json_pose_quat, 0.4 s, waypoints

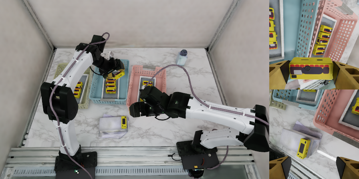R 172 -20 161, 31 48 -82, 21 -87 -44, 70. L 396 66 171, 8 -57 -82, 7 -82 57, 60. Camera -118 41 856, 50 -7 -86, -11 -99 1
{"right": {"position": [0.172, -0.020, 0.161], "rotation": [0.242, -0.951, -0.067, -0.182], "gripper": 0.070}, "left": {"position": [0.396, 0.066, 0.171], "rotation": [0.298, 0.953, 0.044, 0.028], "gripper": 0.060}}

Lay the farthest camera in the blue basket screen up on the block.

{"right": {"position": [0.241, -0.044, 0.228], "rotation": [0.432, -0.798, -0.160, -0.388]}, "left": {"position": [0.295, 0.016, 0.245], "rotation": [0.565, 0.802, 0.118, -0.155], "gripper": 0.049}}
